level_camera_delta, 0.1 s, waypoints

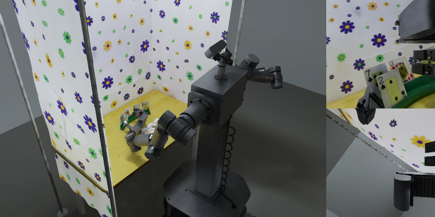R 329 859 1951, -75 33 56, 27 94 -19, 124, tips -60 -29 152, -103 -169 146, -78 -189 142, -6 -90 64. L -232 1190 1631, -92 -1 39, 38 -22 90, 85, tips -59 66 140, -76 160 130, -55 188 129, -11 105 33. Camera 1280, 0 56 83, 100 0 0

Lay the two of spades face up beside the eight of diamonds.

R500500500500500500501t500500500m500499500 L488500503500500500502t500500500r500500500
